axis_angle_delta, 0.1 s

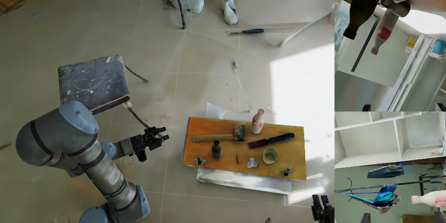R 326 -550 277, 91 35 23, 17 20 -97, 65. L 458 127 311, 56 -83 -4, 73 52 -45, 66. Camera 36 -195 1439, 41 27 -87, 26 -95 -17

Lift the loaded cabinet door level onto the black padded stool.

right position: 0.5 -0.7 -7.3; rotation: 0.10 0.17 -0.98 8.1; gripper: 6.6
left position: 2.1 -0.7 -5.7; rotation: -0.67 0.63 0.40 23.4; gripper: 6.6
